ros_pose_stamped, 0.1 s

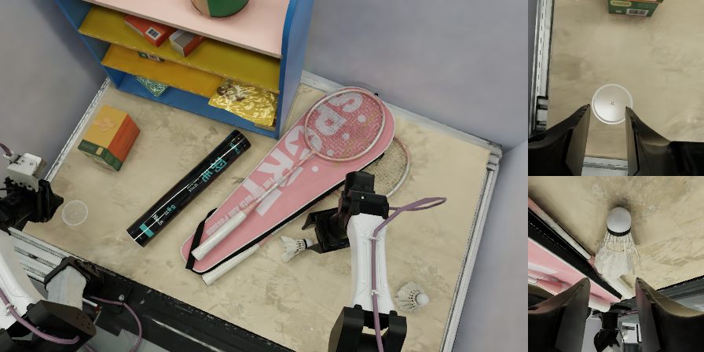R 311 -158 90, -13 20 -97, -80 -60 -2, 42. L 157 448 135, 70 6 -71, 10 -99 1, 32. Camera 135 -106 1047, 27 11 -95, 39 -92 0
right_pose: {position: {x: 0.3112, y: -0.1583, z: 0.0898}, orientation: {x: -0.888, y: 0.444, z: 0.100, w: 0.060}}
right_gripper: {position: 0.0415}
left_pose: {position: {x: 0.1568, y: 0.4476, z: 0.1352}, orientation: {x: -0.923, y: -0.048, z: -0.381, w: 0.015}}
left_gripper: {position: 0.0317}

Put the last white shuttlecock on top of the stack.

right_pose: {position: {x: 0.3109, y: -0.1577, z: 0.0720}, orientation: {x: -0.885, y: 0.449, z: 0.114, w: 0.053}}
right_gripper: {position: 0.0418}
left_pose: {position: {x: 0.1569, y: 0.4477, z: 0.1353}, orientation: {x: -0.923, y: -0.047, z: -0.381, w: 0.016}}
left_gripper: {position: 0.0321}
